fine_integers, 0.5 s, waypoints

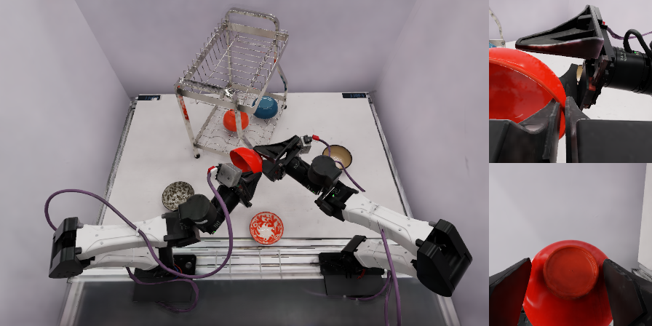R 246 -7 299, 67 74 2, 2 1 -100, 69. L 176 2 315, 77 -63 12, -64 -75 17, 6. Camera -173 18 949, 52 2 -86, -1 -100 -3
24631,-730,29920,-14745,5591,-5802,6919,17630,190,31473,16875,-4472,18000,591

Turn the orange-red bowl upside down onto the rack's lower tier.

24723,-844,29939,-14675,5692,-5729,4986,17622,148,31426,16873,-4533,17998,0
